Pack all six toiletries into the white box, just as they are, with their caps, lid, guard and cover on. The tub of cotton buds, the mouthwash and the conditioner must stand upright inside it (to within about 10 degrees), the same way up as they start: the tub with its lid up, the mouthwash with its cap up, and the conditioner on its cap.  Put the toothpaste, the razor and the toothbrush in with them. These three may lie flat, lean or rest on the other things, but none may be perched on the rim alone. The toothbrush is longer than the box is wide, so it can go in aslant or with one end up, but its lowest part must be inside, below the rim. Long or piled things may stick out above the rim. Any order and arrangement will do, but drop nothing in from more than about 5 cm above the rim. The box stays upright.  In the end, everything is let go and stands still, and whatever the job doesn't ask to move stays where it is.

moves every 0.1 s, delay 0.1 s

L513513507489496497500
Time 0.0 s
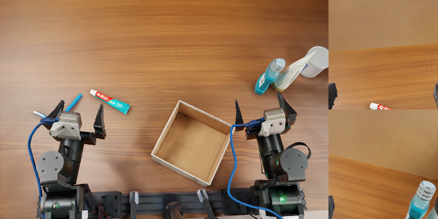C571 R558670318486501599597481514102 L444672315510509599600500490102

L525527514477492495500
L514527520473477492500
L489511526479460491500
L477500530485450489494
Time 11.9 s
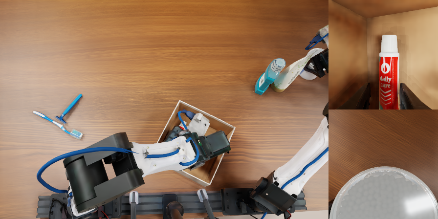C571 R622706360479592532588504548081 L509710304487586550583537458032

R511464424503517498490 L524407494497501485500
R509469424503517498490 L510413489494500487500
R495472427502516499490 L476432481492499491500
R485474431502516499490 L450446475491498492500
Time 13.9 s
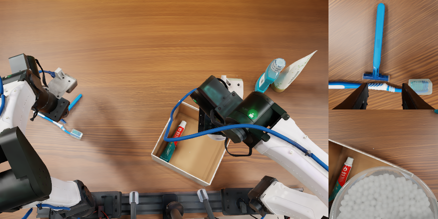C571 R530674302509594531598496483081 L416707322505599511588501453039

R492519500508531500490 L506498514507510495500
R500513505509525502490 L507496510505506495500
R505505508508517502490 L507496508504503494500
R506503506506510499490 L506496508504501494500
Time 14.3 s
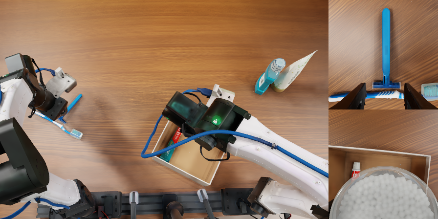C571 R526679301514593533591501458081 L416708323506599513585502447041

R506501505504505498490 L506496508504501494500
R506501504504503497490 L505495508504501495500
R506501504503501497490 L504495507503500496500
R506501504503501497490 L502495506503500497500
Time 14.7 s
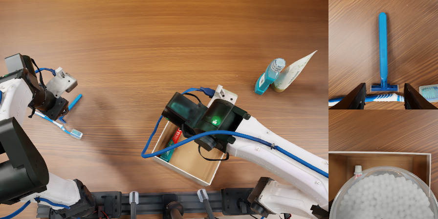C571 R527679301516593533589501455081 L418708324510598515584499446041

R505501504502500497490 L500496506
R503500503 L499497504
R502500502 L499498502
hold
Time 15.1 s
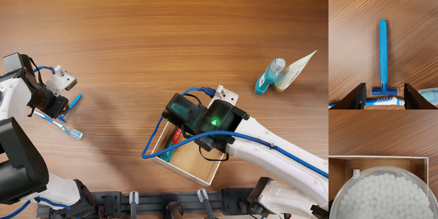C571 R528679302517592535589501454081 L418707325512598517584499446041

hold
hold
hold
R502515495498500498490
R505529491497500496490
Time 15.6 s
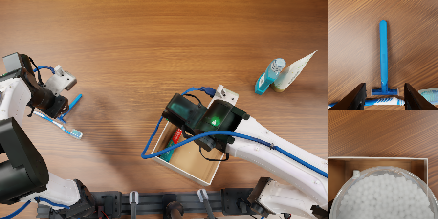C571 R528680302518592536589501454081 L418707325512598517584499446041

R507539491496500496490
R506540494497501497490
R504539497498501498490
R505539499498502498490
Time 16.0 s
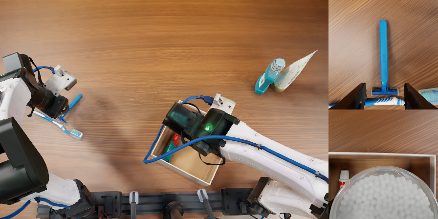C571 R529694301520592534589497455081 L418707325512598517584499446041

R504537500498501498490
R504534501
R503527501499501499490
R502522501499500500490
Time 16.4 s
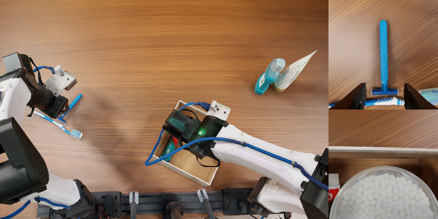C571 R529705301521592534589497454081 L418707325512598517584499446041

R497511503500500502490
R494504505501500503490
R495500504
R498500502
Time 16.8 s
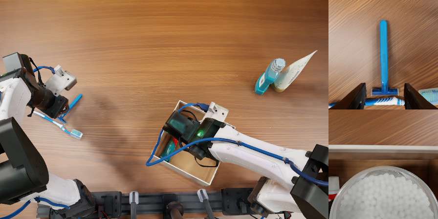C571 R528708303518592536589501454081 L418707325512598517584499446041

hold
hold
R500500501499499500514
R500500501499499500512
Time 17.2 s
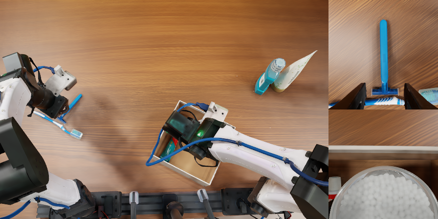C571 R528708303518592536589501454081 L418707325512598517584499446041

R492482505501502502510
R484464509503506505500
R483445512505513505500
R487436513506520505500
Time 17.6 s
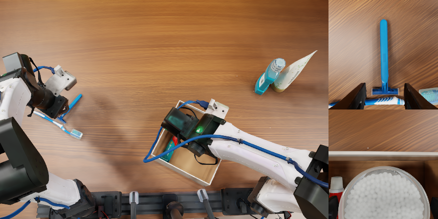C571 R527699304520592534587499451092 L418707325512598516584499446041

R502435516506527503500
R511438520506531502500
R529449532505534500500
R541458543506534499500
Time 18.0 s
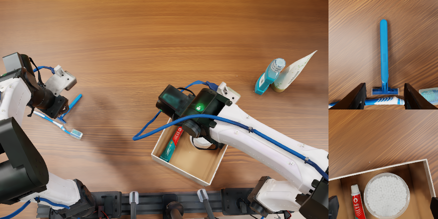C571 R531679309531591528570498429092 L418707325512598517584499446041

R550468549505531498500
R551473550505527497500
R552480551504524496494
R552485552502522496494
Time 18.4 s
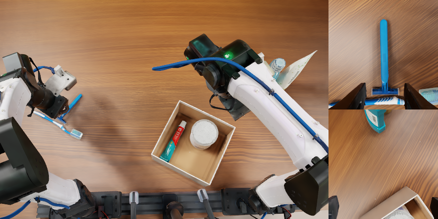C571 R550670326542589519540501408090 L418707325512598517584499446041

R552493550501520495492
R550499549501519495495
R542504541501516496493
R536506535501514497495
